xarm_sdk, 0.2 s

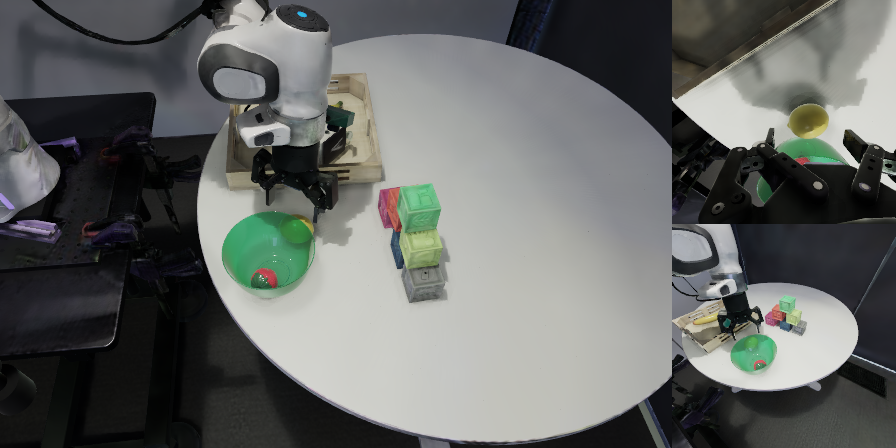R 488 -105 67, -9 -15 -98, 87 -49 -1, 88. Camera 503 -663 783, 6 59 -80, 100 -10 1
arm.set_servo_cartesian([488.2, -105.3, 67.2, -179.6, 10.1, 60.4])
arm.set_gripper_position(850)

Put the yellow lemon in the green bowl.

arm.set_servo_cartesian([490.5, -112.2, 36.1, -180.0, 10.1, 60.5])
